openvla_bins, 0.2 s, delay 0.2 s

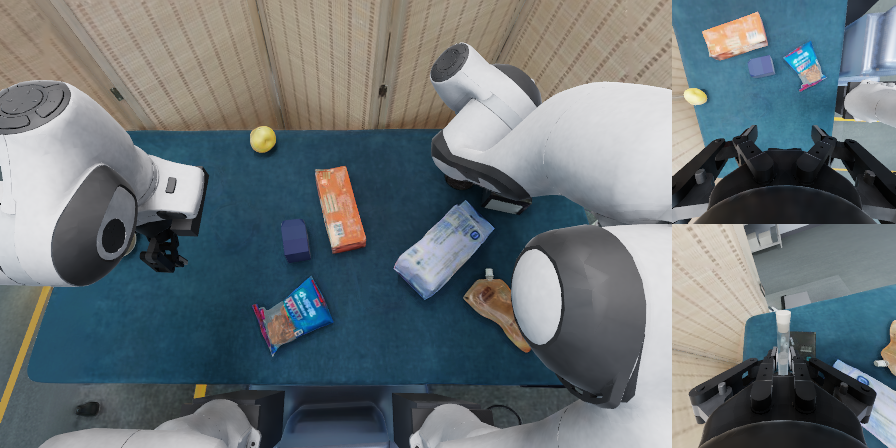R 396 -183 798, 66 23 72, -12 97 -20, 18. L -254 20 597, 1 36 93, -3 93 -36, 85. Camera 875, -2 -39 -92

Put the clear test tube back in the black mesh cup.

125 135 146 128 128 128 0 128 128 128 128 128 128 255
